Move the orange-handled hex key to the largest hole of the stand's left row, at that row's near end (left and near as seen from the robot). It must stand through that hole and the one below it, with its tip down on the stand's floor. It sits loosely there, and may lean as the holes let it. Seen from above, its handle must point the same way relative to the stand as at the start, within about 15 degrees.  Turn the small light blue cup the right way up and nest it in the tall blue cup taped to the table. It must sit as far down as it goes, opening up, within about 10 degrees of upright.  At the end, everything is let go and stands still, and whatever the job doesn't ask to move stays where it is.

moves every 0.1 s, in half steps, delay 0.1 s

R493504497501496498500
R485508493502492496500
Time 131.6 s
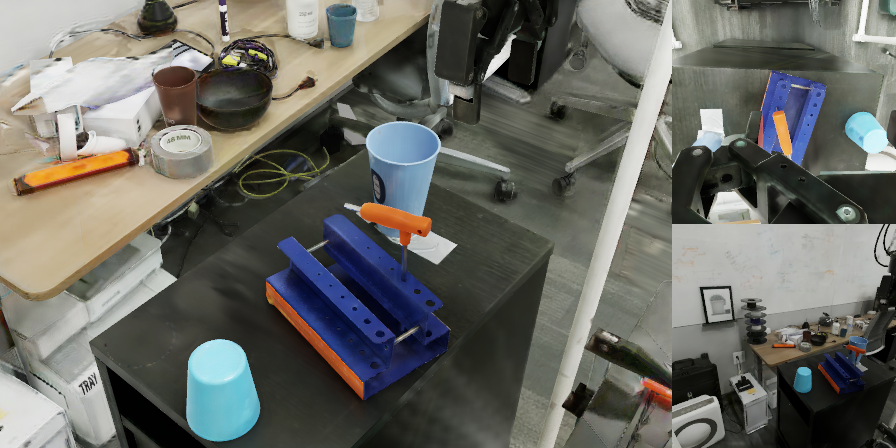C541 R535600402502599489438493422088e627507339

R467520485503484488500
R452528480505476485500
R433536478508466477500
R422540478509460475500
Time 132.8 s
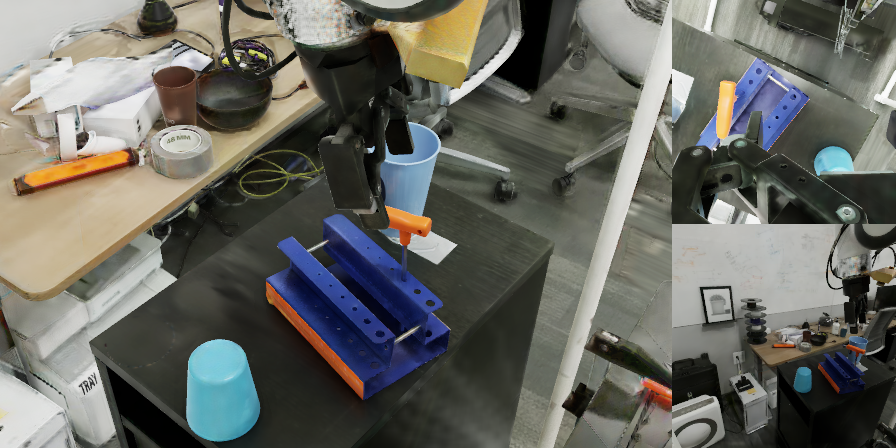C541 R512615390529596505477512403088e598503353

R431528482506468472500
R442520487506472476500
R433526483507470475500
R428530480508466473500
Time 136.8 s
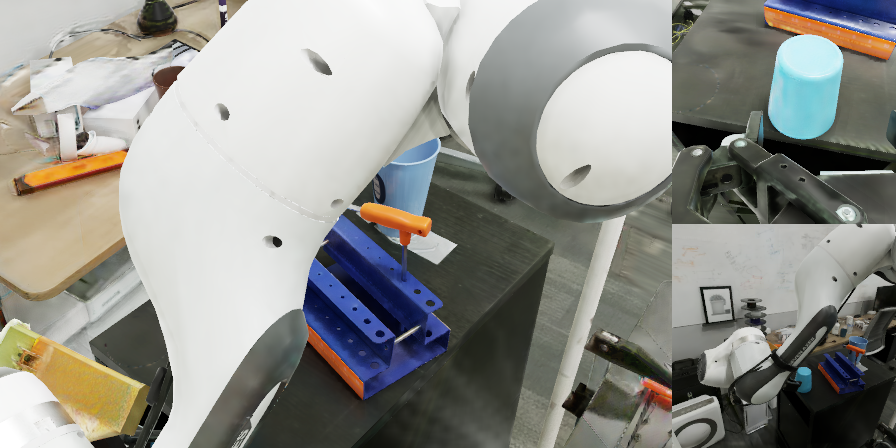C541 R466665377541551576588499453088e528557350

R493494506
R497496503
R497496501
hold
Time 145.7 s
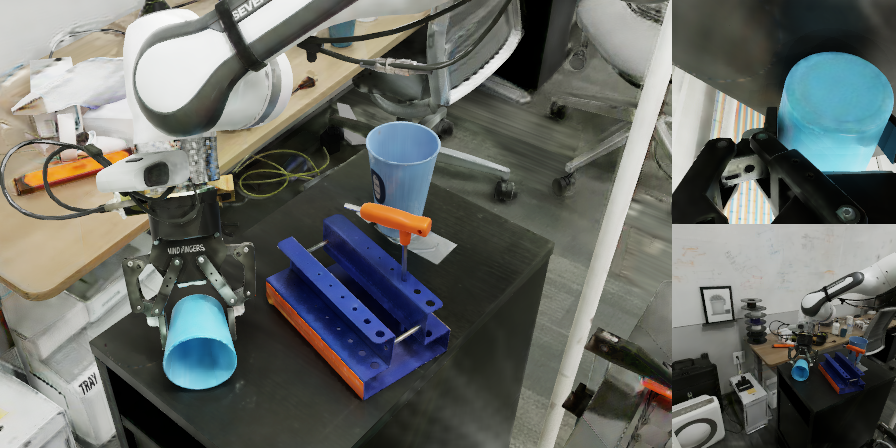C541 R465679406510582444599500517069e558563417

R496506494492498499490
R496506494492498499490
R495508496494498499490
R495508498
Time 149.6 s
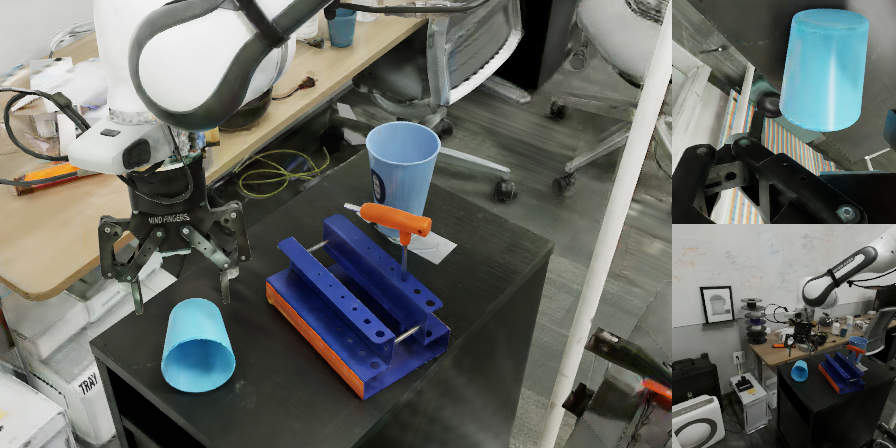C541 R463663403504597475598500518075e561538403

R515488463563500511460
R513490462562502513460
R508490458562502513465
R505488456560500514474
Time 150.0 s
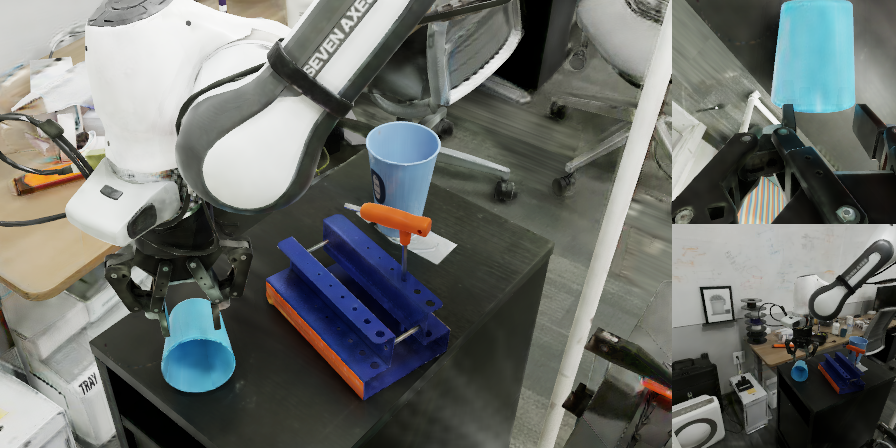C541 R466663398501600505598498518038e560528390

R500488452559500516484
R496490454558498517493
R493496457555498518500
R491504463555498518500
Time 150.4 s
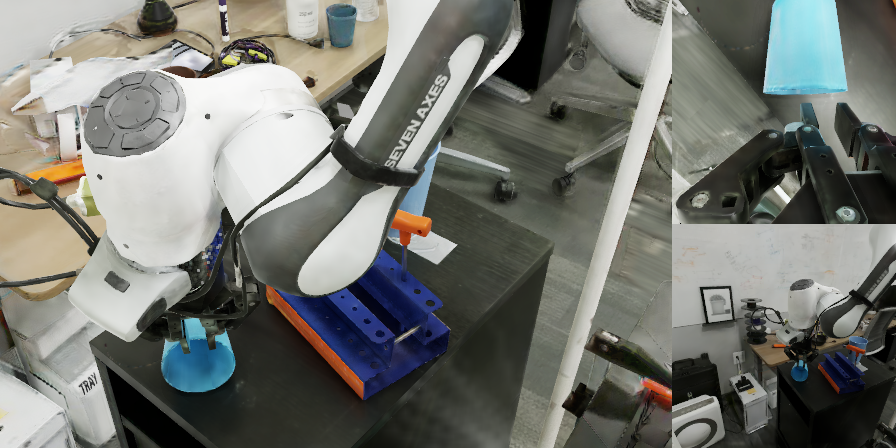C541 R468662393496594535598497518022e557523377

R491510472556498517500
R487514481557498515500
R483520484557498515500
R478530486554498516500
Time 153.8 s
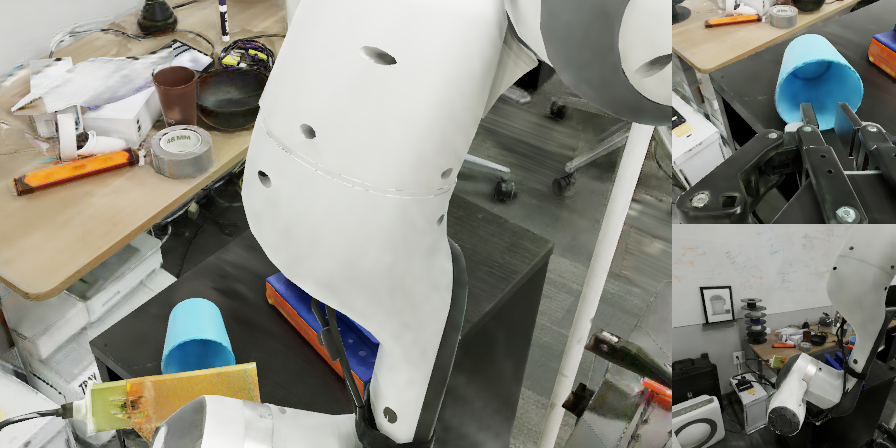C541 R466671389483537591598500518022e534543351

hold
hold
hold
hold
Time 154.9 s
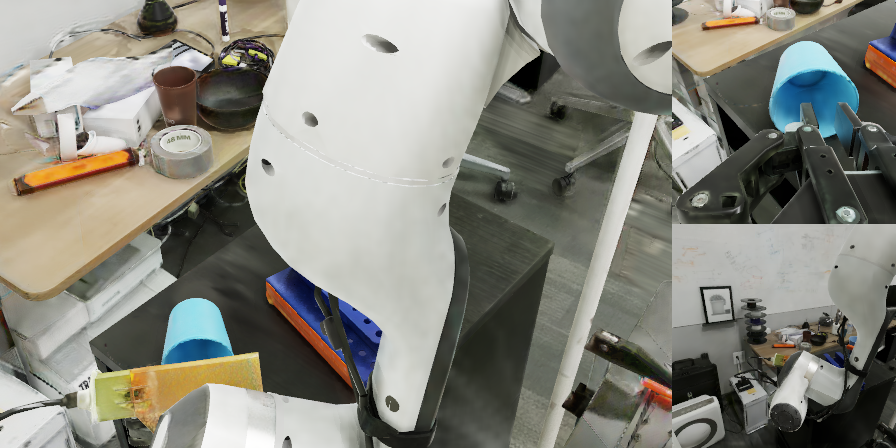C541 R467670393484537592599500517022e535542353

R489532534
R489534530
R487534529
R485532524
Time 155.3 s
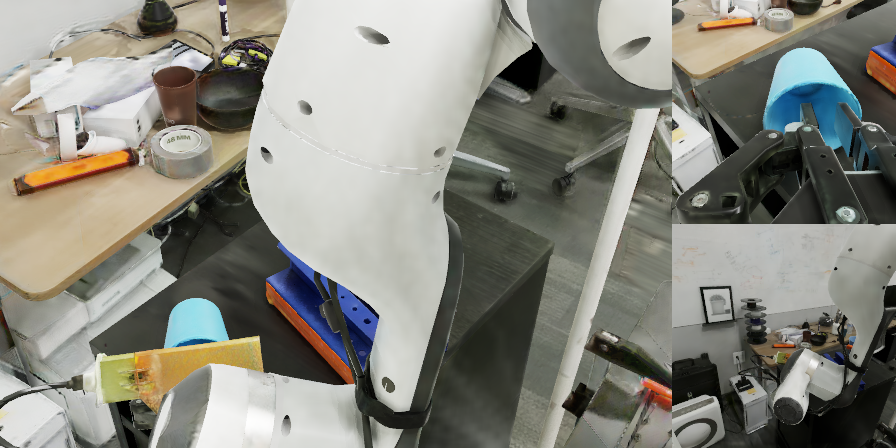C541 R467672397484537592598499517022e534543355

R483530523
R481530522
R484528517
R484528517
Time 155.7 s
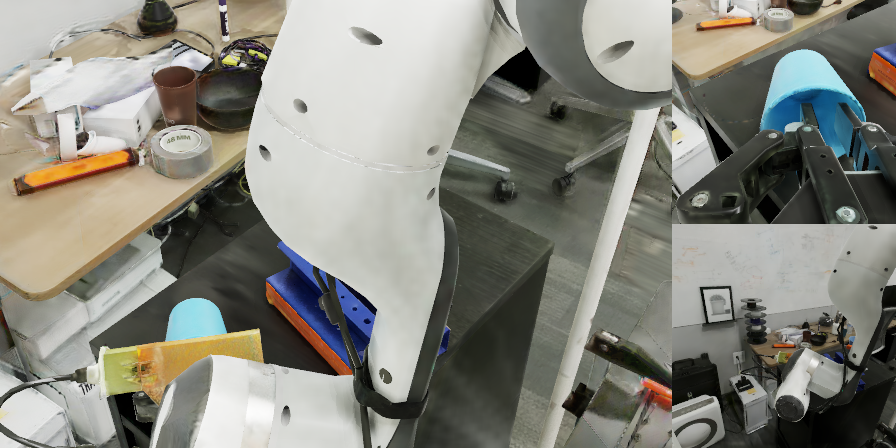C541 R467673400484537592598499517022e534544356

R484528517
R483526514
R484526510
R486524507
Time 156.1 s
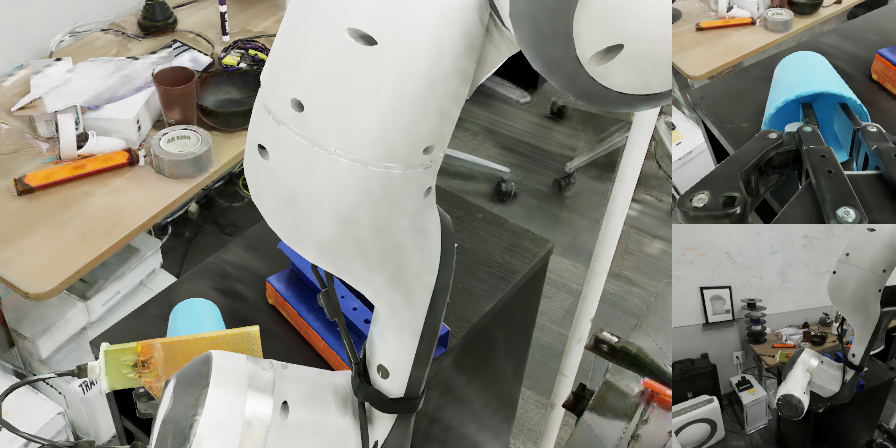C541 R467673401484537592598499517022e534544356

R485524504
R485522504
R485522504
R487520505
R491514505
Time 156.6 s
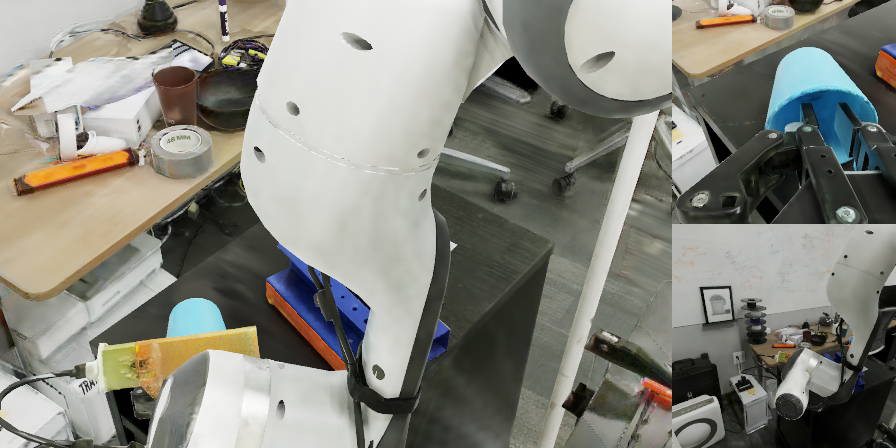C541 R466675402484538591599499517022e533545357

R495508502
hold
R500496496
R500494496
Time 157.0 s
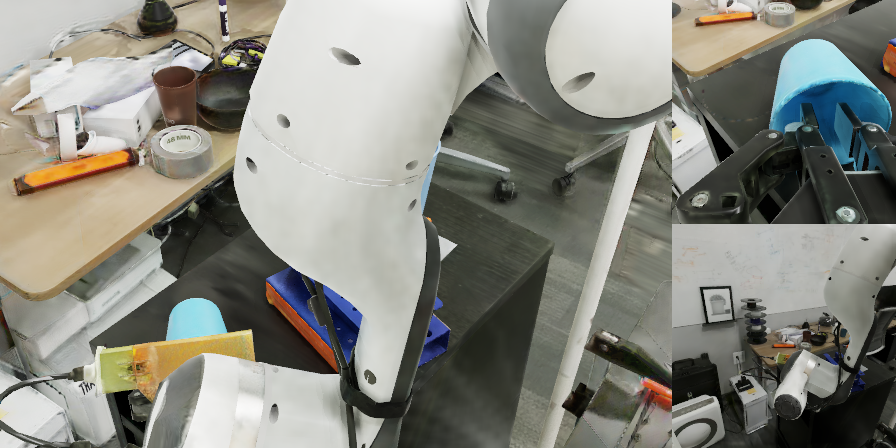C541 R465677402484538591599499517022e532547357

R502494496
R503494499
R504494502
R504496502
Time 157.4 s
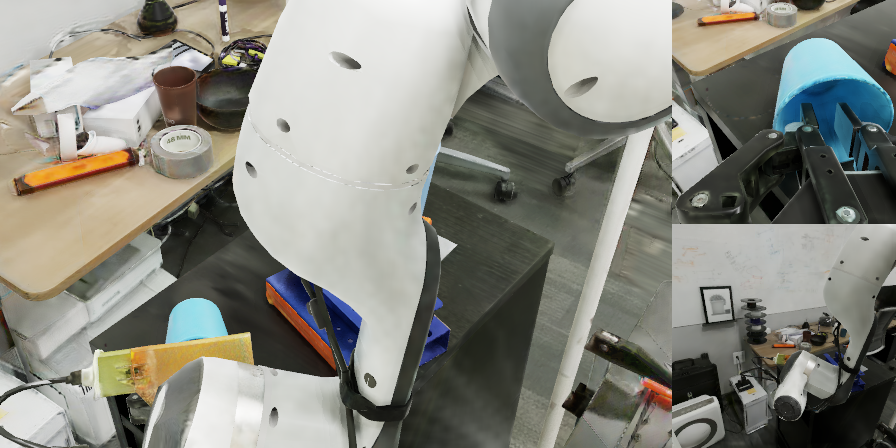C541 R465677402484538591598499518022e532547356

R504496502
R504496500
R503496499
R503496499499500502540
R503496499499500502540
R503496499499500502540
R504496500500500500532
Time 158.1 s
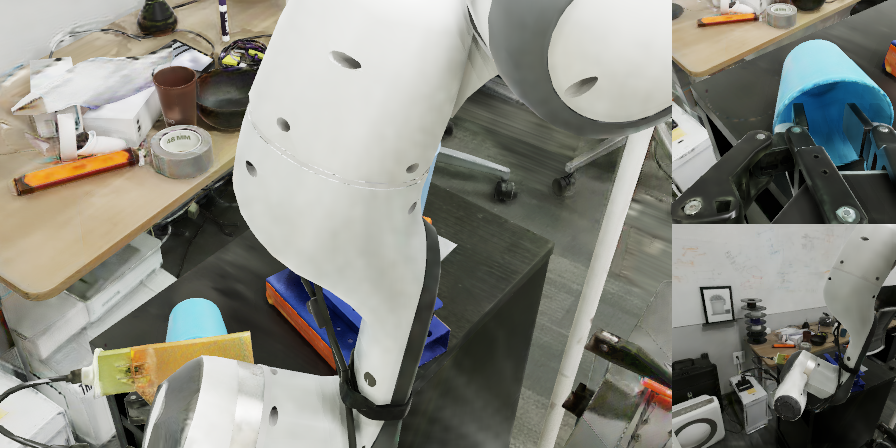C541 R464677402484538591598499518042e532547356

R504498500500500500524
R504498500500500500522
R503500499500500500522
R503500499499502502522
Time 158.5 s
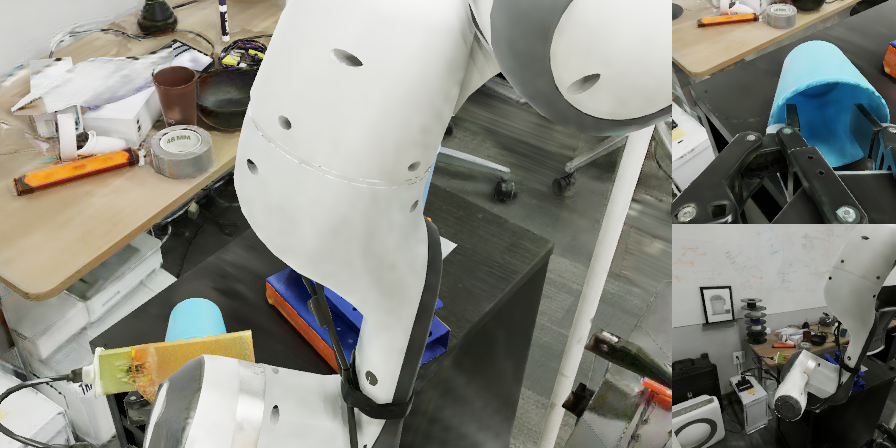C541 R465676402484538591598499518043e532547356

R500500500499502502522
R500500500499500502522
R500500500500500500522
R500500500500500500522
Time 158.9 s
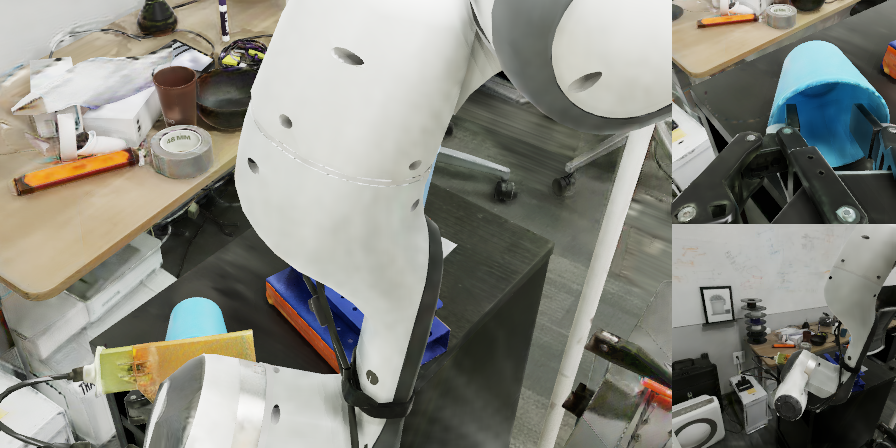C541 R465676402484538591598500518043e533546356

R500502500500500500522
R500502500500500500522
R500502500500500500522
R500500500500500500522
R500494500500502500522
R500488500497502501522
R502470501493504501522
R504454502486506502522
R512434508477510503522
R520420514468512503522
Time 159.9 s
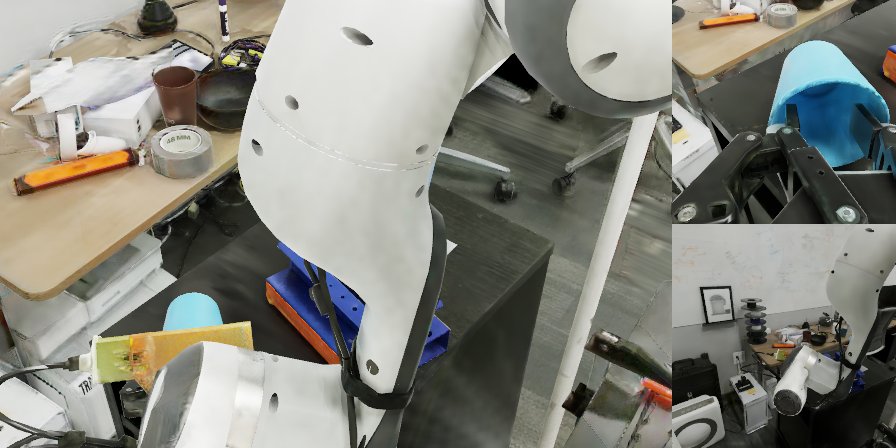C541 R464672402484541590599503516043e536541357

R528410521462514502522
R533404524454516504522
R539402524452516505522
R540402523450516504522
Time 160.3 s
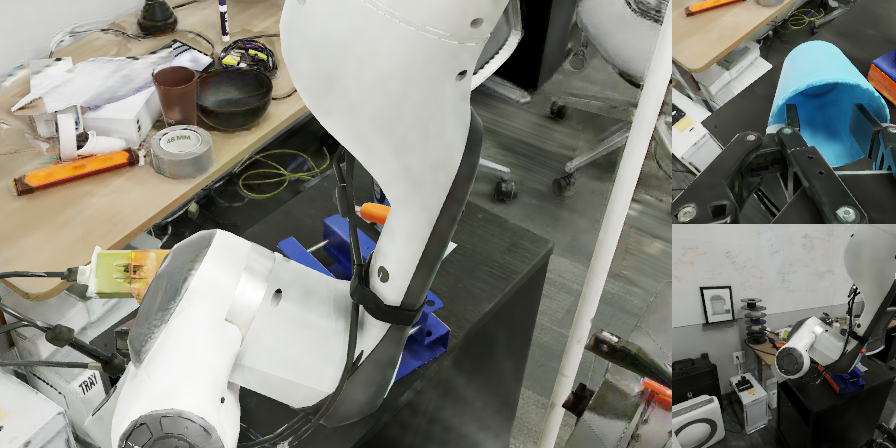C541 R466660405490558581599510506043e547529362

R542404523450516504522
R542408523450516504522
R551416534451514506522
R558422542451514506522
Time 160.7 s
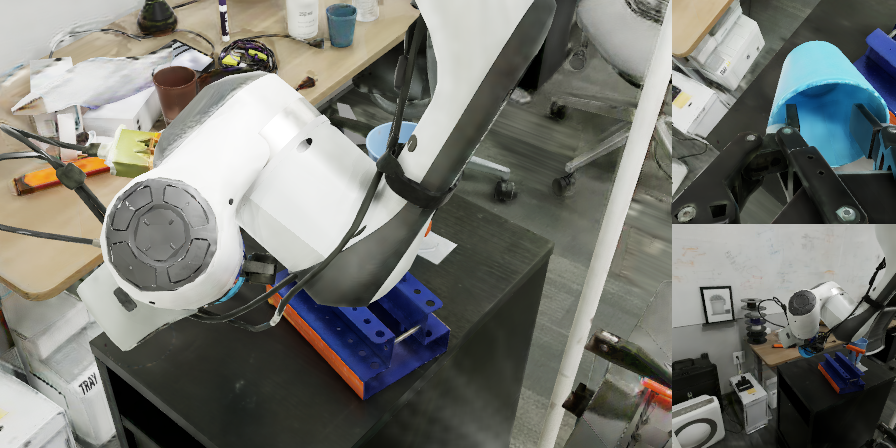C541 R471647410494577564599514492043e562517367

R566436552455512506522
R569448556460510506522
R565460551467508505522
R565468551470506504522
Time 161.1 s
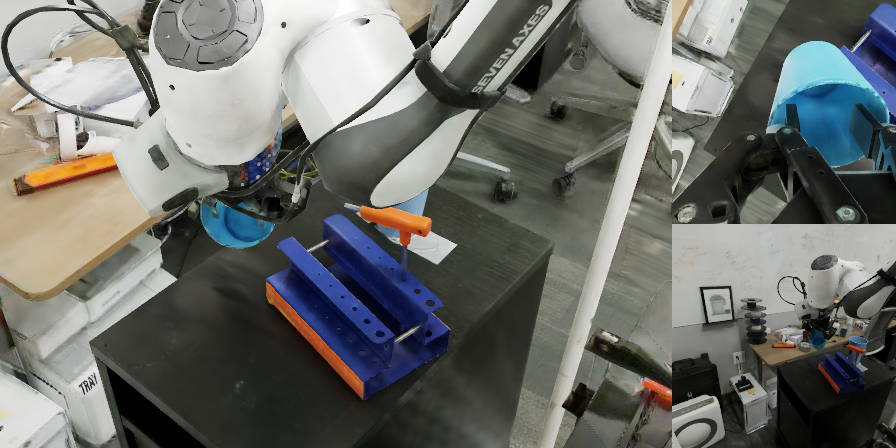C541 R481638419495589546597515481043e575510368

R564470553470506504522
R562470557469506506522
R563468564469506506522
R564466566469506506522
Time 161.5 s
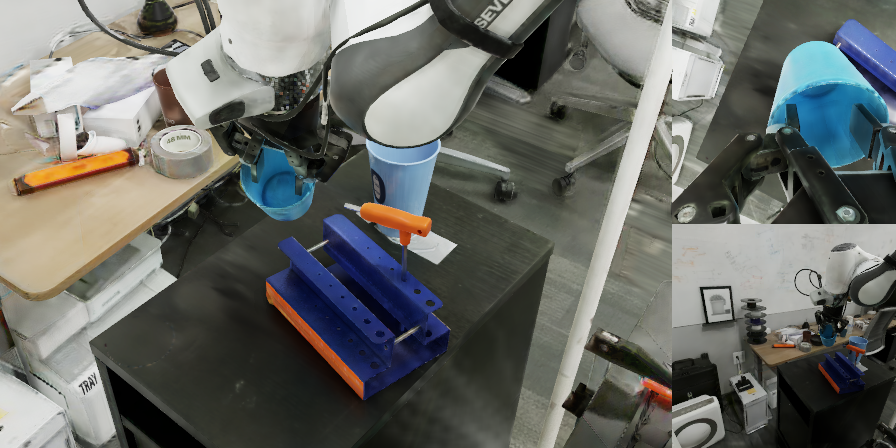C541 R490634427495595532595514472043e582507368

R561468565469506506522
R561468563469504506522
R564470562469504506522
R563470559468504503522
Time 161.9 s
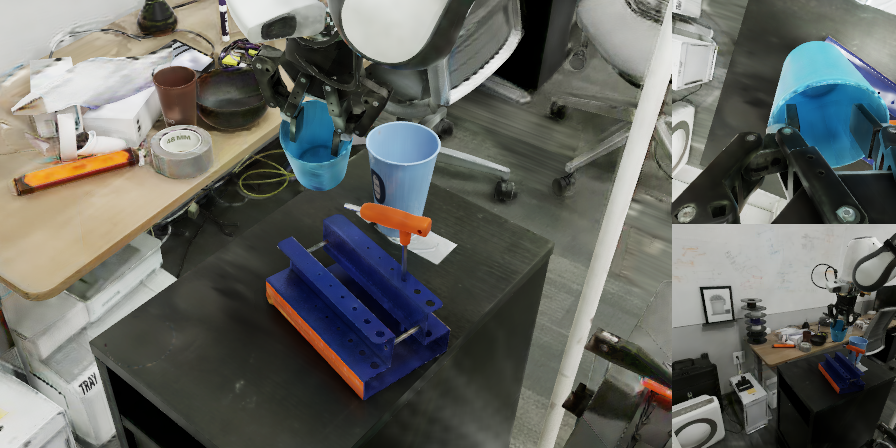C541 R500630437492598517592514464043e587506368

R561470563468506503522
R556472565465506504522
R548478559468504503522
R547490561467504505522
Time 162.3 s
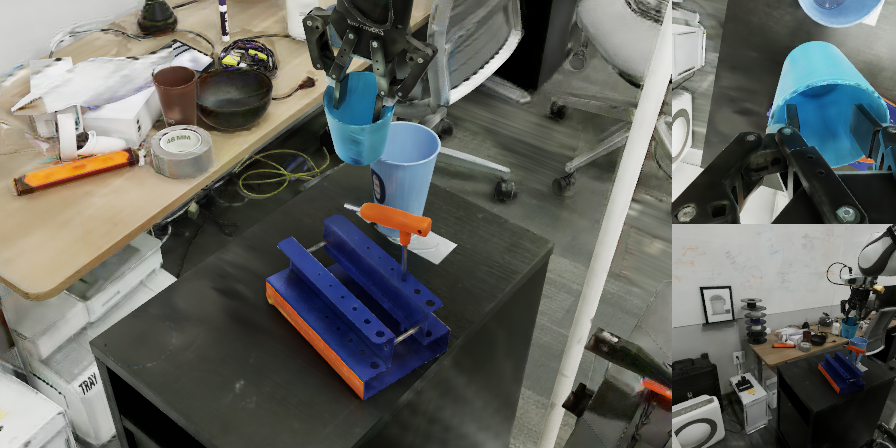C541 R511627447490599503589510456043e590506369

R544502562467502505522
R533512554470500504522
R526522554472500503522
R518528548476498505522
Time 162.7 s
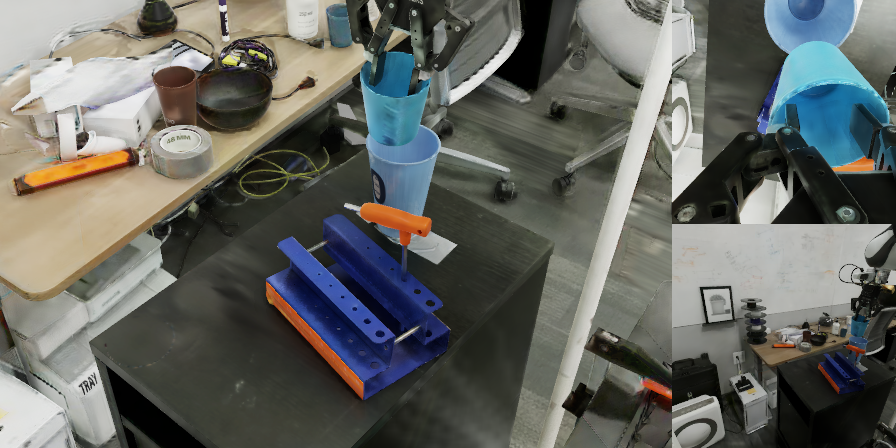C541 R520626454488599491587506451043e590507373

R511528543479498504522
R508524536481498503522
R503522532485496504522
R499518526488496503522
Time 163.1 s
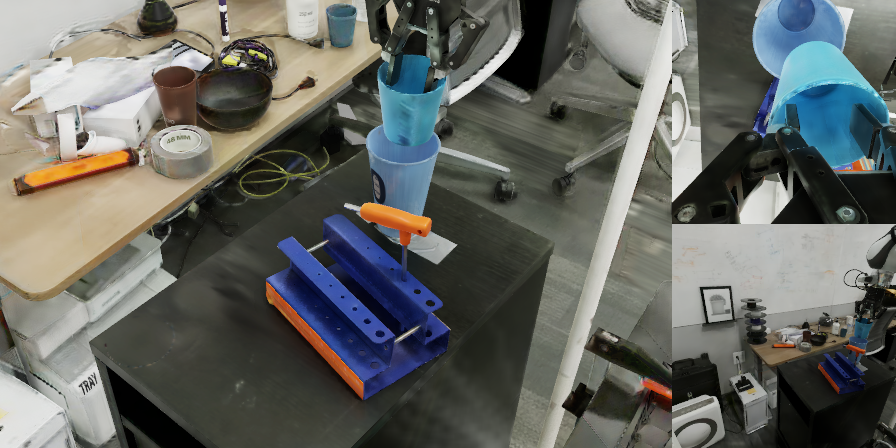C541 R523630459487598485586504448043e588509378

R498516523488494503522
R497514521488494503522
R497512521489494504522
R496510518490494502522
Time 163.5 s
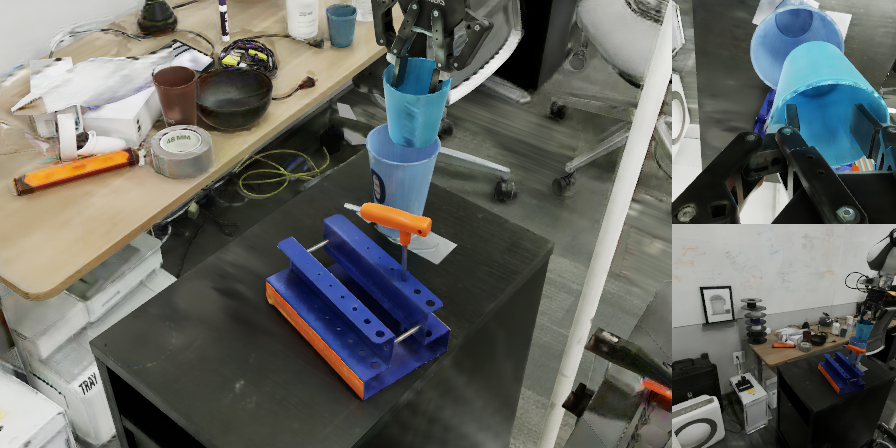C541 R525632461486598483585503448043e587510381

R495510515492494503522
R496512514492494503522
R494510513492494503522
R493508510492494503522
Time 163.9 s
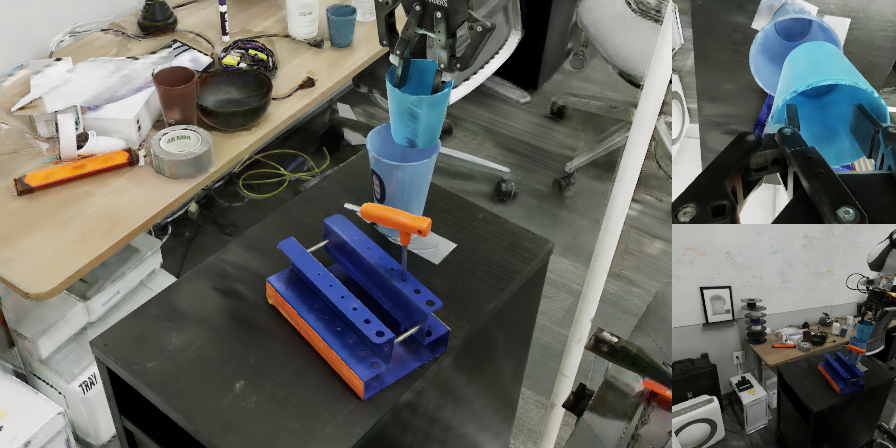C541 R526633462486597482585503448043e587510382

R491506511494494504522
R490504508494494504522
R490502508494494504522
R490502508494494504522
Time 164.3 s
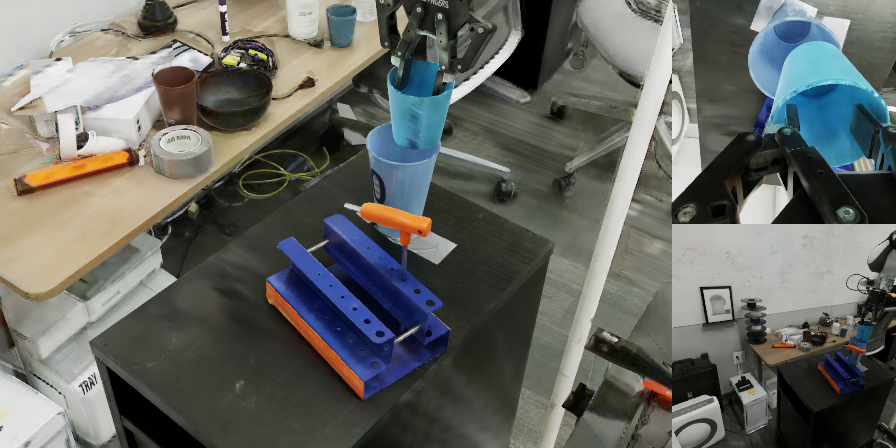C541 R526633462486597482585503448043e587511383

R491502509495494502522
R495504506496496500522
R496504505497498501522
R497502501498498499522
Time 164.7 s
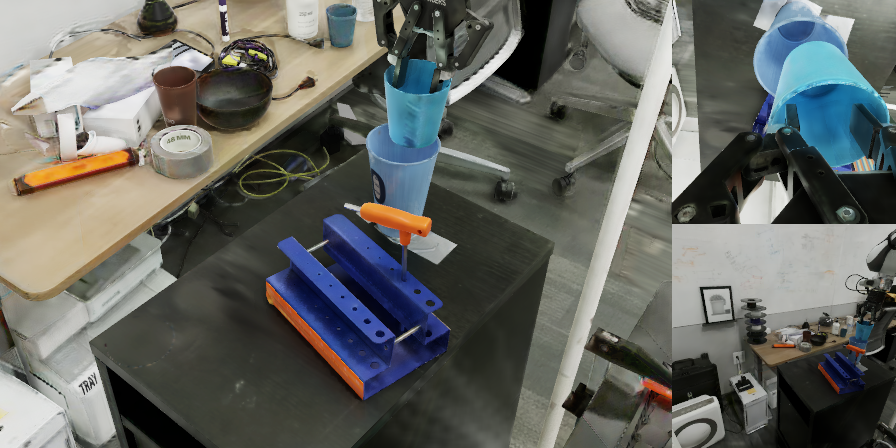C541 R525634463485597479586502450043e586512385

R499500497500500500522
R500498496500500500522
R500496496500500500522
R500496496500500500522
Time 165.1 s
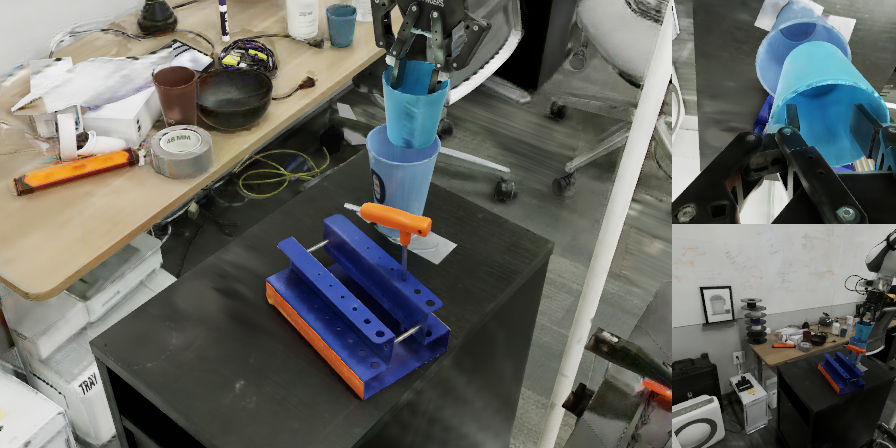C541 R524634463486597479587502450043e585512386

R500496496500500500522
R500496496502500501522
R502496496502500501522
R502496496502500501522
R503496499502500501522
R503498497500500500522
R503498497500500500522
R503500497500500500522
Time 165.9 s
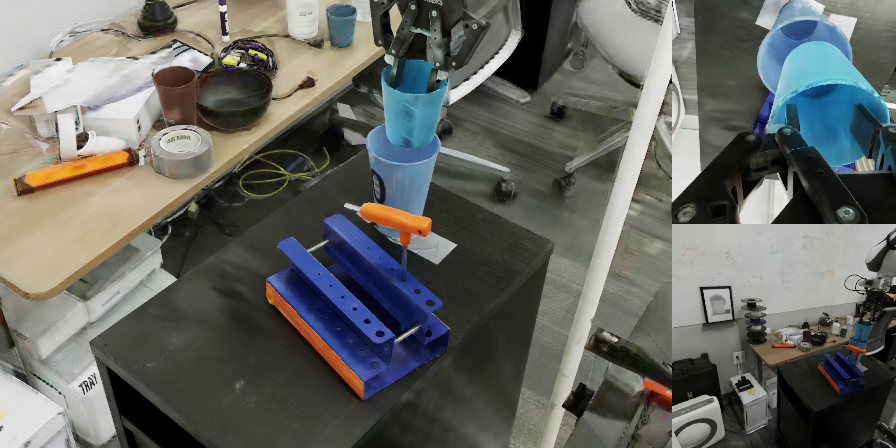C541 R524634464485597479587502450043e586512385

R503502497500500500522
R502502496500500500522
R502502496500500500522
R501500498500500500522
R500500500500500500522
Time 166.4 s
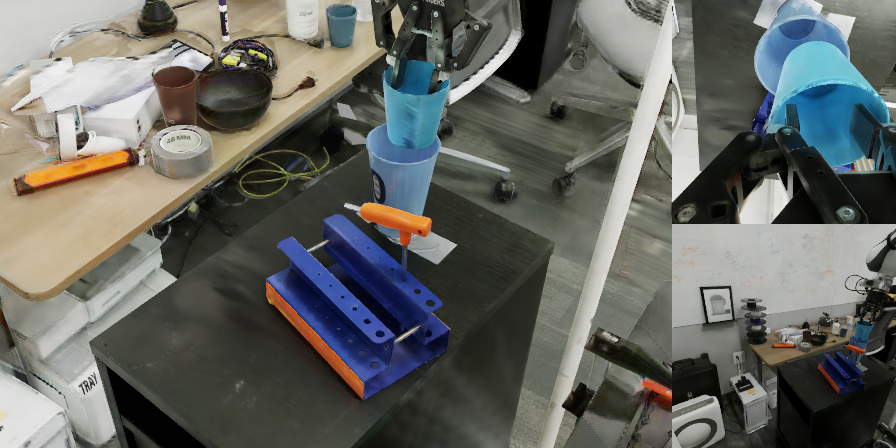C541 R525634463485597479587502450043e586512385

R499500502502500501522
R499500502500500500522
R497506503500500500522
R494510504500500500522
R490524507500500500522
R486538507500500500522
R487556509500502500522
R486572511500502500522
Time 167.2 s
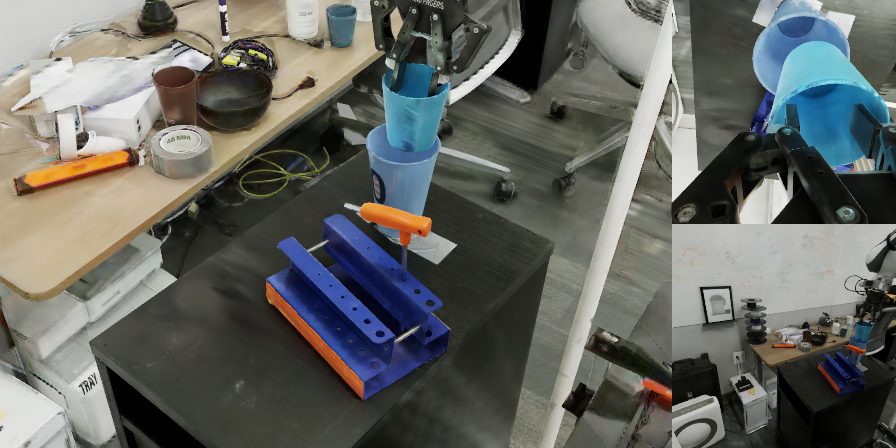C541 R524636462485597478587502450043e585513386

R488580512500500500522
R490582513500500500522
R492576514502500501522
R492570512502500501522
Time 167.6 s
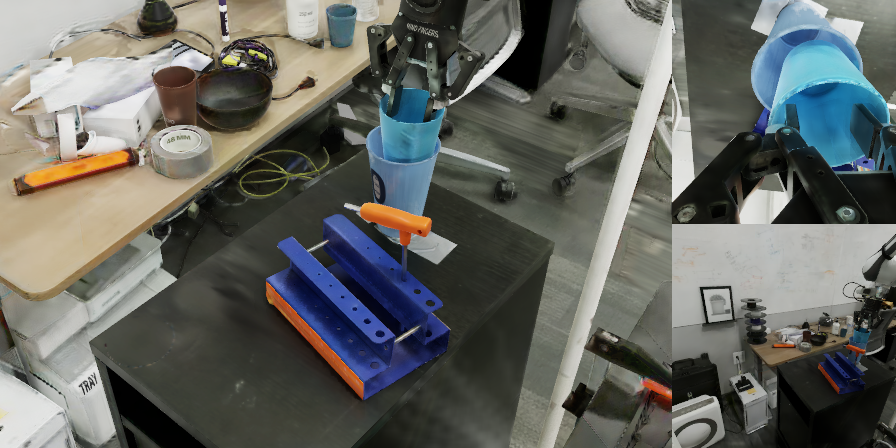C541 R524645462486597478587502450044e583515390

R493562510502500501522
R494554508500500500522
R497544507500500500522
R497540507500500500522
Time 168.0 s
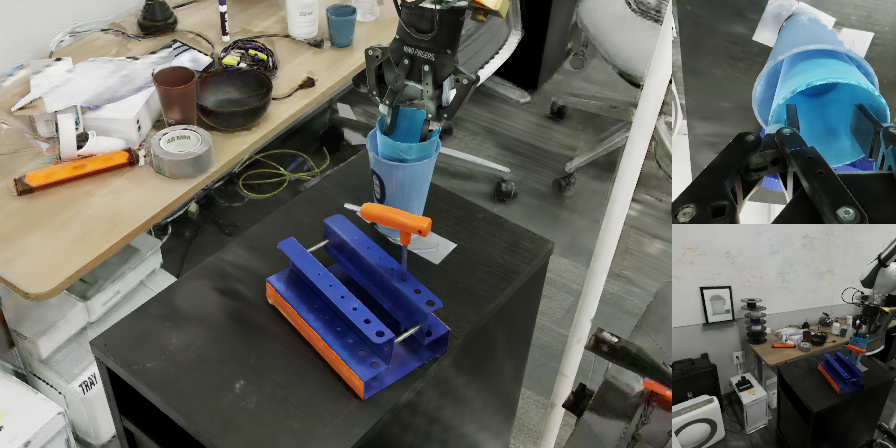C541 R523651463485597479587503450044e581517393

R498538505500500500522
R498538505498500499522
R498538504498500499522
R500540504498500499522
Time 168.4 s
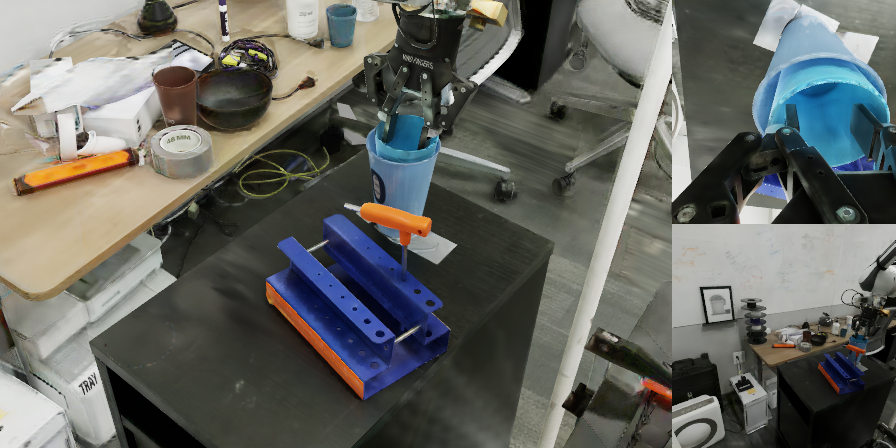C541 R523653463485597479587503450044e580518394

R500538504498500499522
R500536504499500497522
R501532503499500497522
R501528503499498497522
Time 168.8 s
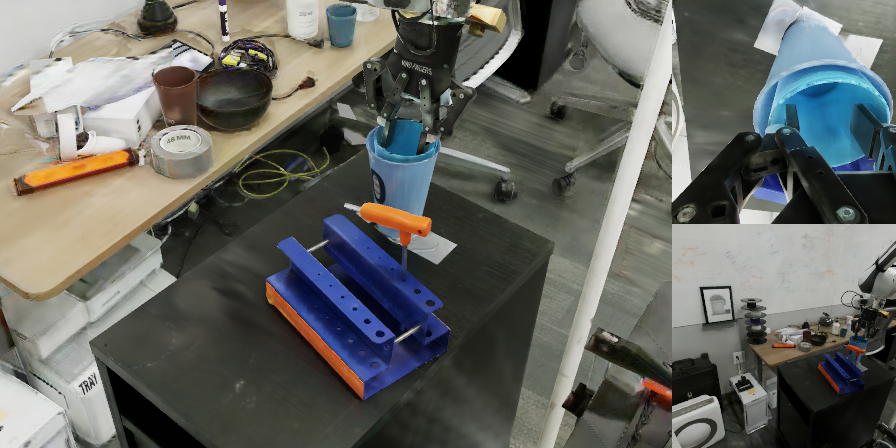C541 R523655463485597479586503450044e579519395

R501526503499498497522
R501524503499498497522
R501524503499498497522
R501522503498498499522
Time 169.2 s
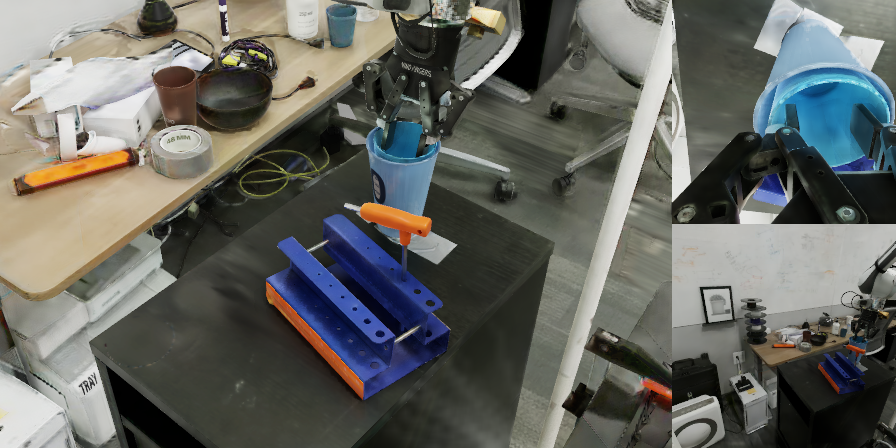C541 R522656463485597479586503450044e579520395

R502518501498500499522
R504510502498500499522
R504504502498500499522
R504498502500500500522
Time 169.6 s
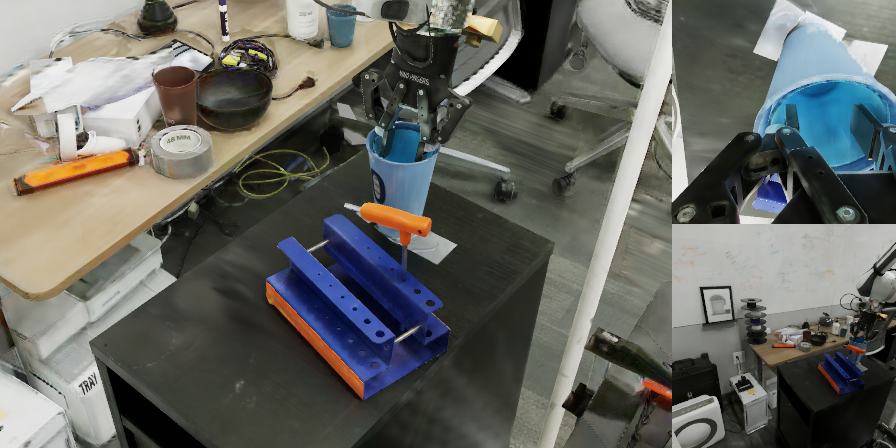C541 R522659464485597479587502450044e578521397

R504496500500500500522
R504494500500500500522
R504496500500500500522
R504494500500500500522
R504496500500500500522
R504496500500500500522
R504496500500500500522
R504496500500500500522
R504496500500500500496
R504496500
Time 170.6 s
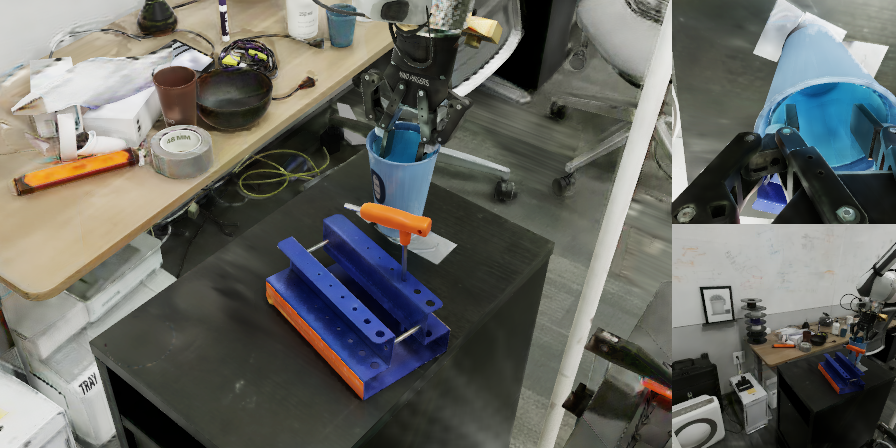C541 R522659464485597479587502450044e578521397

R504496500
R503496499
R503496499
R499496497
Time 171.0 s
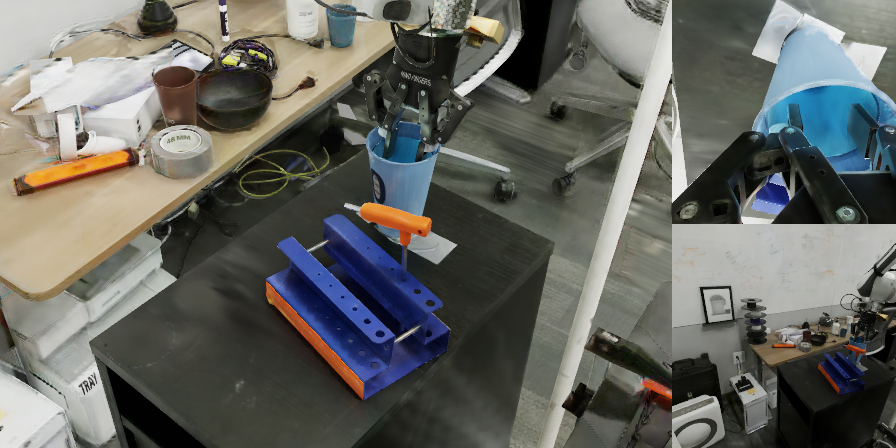C541 R523659464485597479587503450040e578521397

R499496497
R499496497
R499498497
hold
hold
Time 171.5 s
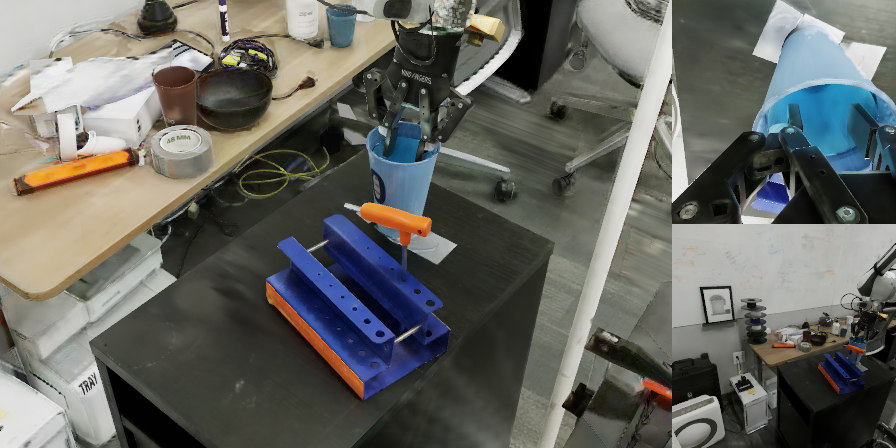C541 R523658464485597479587503450040e578521397

hold
hold
hold
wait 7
R497498501501500498488
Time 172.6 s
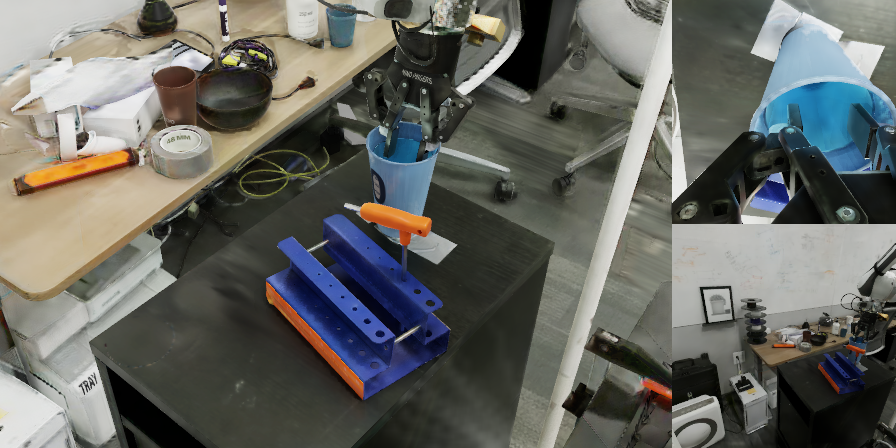C541 R523658464485597479587502450040e578521396

R497496501500500500488
R499492502500502500490
R498486504
R500476504
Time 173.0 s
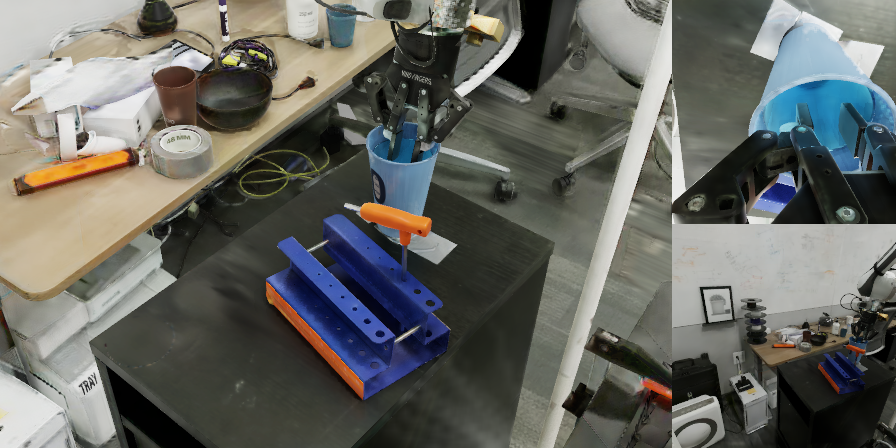C541 R523658463485597479587502451028e579520396

R499466506
R501452507
R503440508
R503426508
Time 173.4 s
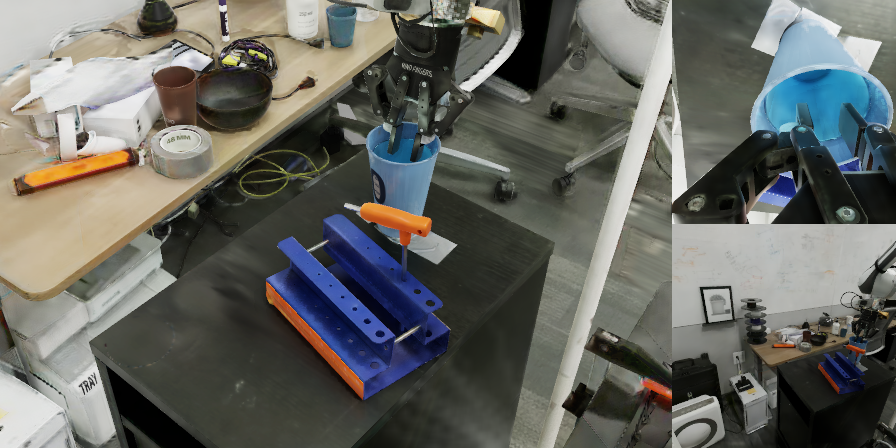C541 R523654463485597478587502451028e580519394

R503414508501506498500
R502416501502516496522
R499422493502524496522
R497442481501536494519
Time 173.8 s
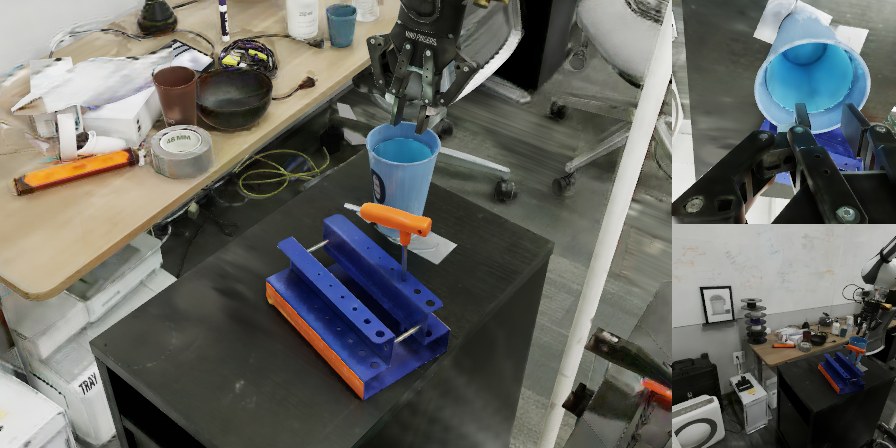C541 R523643464485597479585502447039e583515389

R500460467501544492510
R501472459502550490500
R502476457503554488500
R500478461507556490500
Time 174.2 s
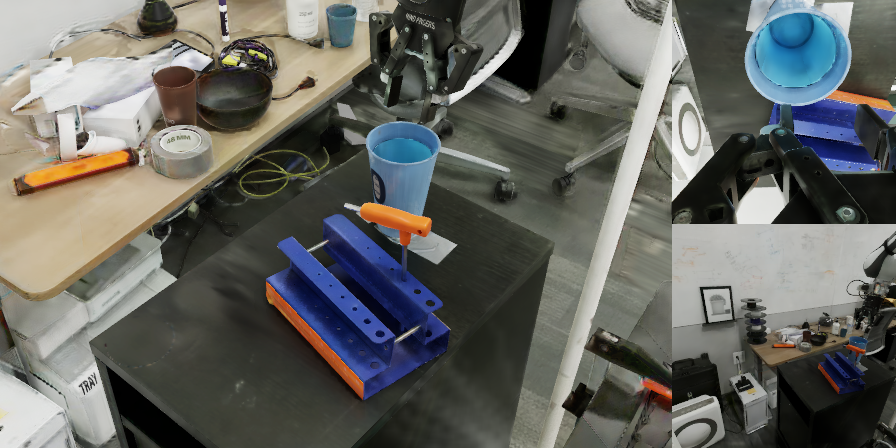C541 R523638458486597481572497431050e585511383

R499478462509558491500
R497480457509558491500
R500482452509558491500
R498484446509558491500
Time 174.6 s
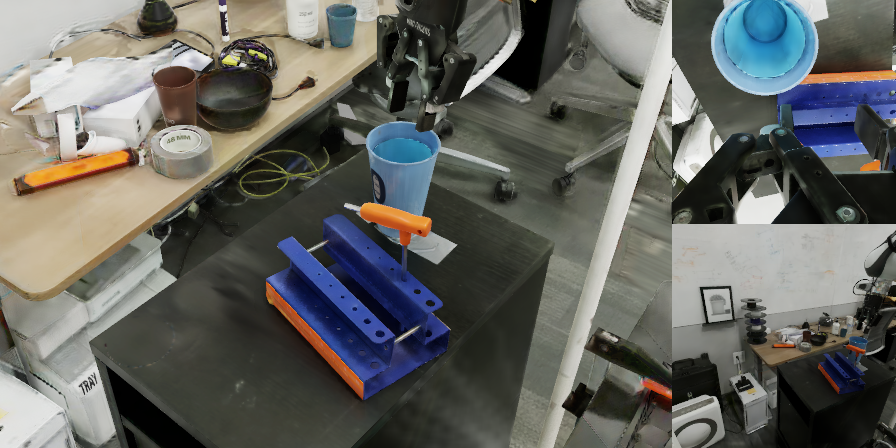C541 R523636451488598486550494414050e588508377

R498486442508558493500
R496488441510556493500
R497488439510556493500
R495488438510556493500
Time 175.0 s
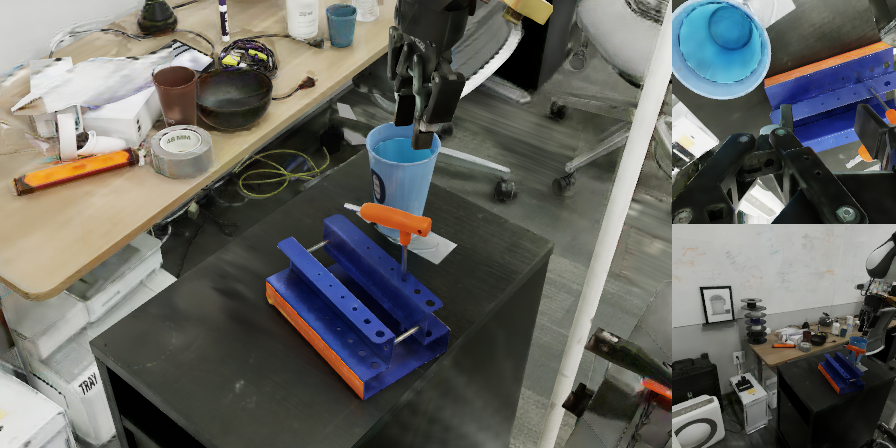C541 R523635441491599490525493404050e591506370

R493488438510558493500
R492488439510558493500
R492488439510558493500
R493488442509554495500
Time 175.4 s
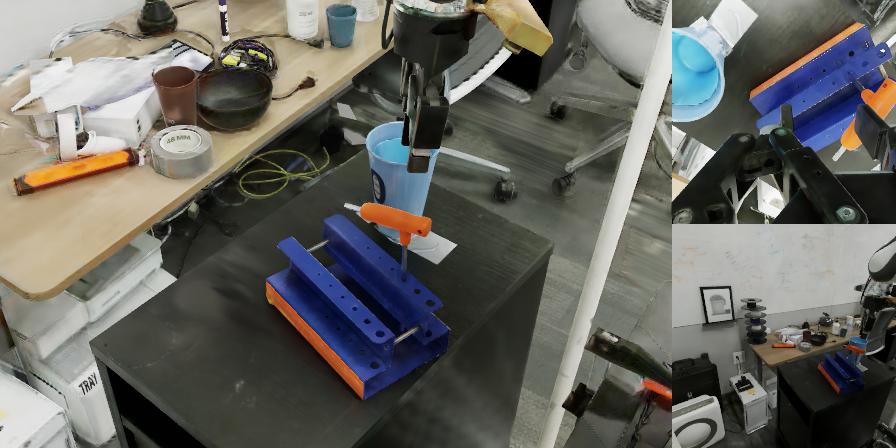C541 R523635431495600494498494400050e595504364

R493488448509550495500
R491488461508542497500
R492488470507536499500
R491490476507530499500
